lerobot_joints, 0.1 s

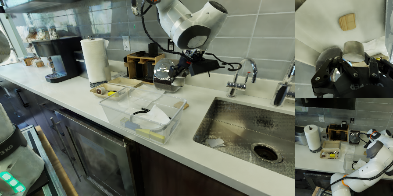R joints -58 46 49 -104 -1 139 -89, 667 -64 147, 18 51 -84, -94 34 0, 65. Camera 90 -444 407, 61 64 -47, 70 -71 -6
{"j1.pos": -57.5, "j2.pos": 45.6, "j3.pos": 49.4, "j4.pos": -104.0, "j5.pos": -0.7, "j6.pos": 138.8, "j7.pos": -89.5, "grip.pos": 74}

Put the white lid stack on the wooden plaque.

{"j1.pos": -53.6, "j2.pos": 52.4, "j3.pos": 45.2, "j4.pos": -96.5, "j5.pos": -3.5, "j6.pos": 137.9, "j7.pos": -91.4, "grip.pos": 29}
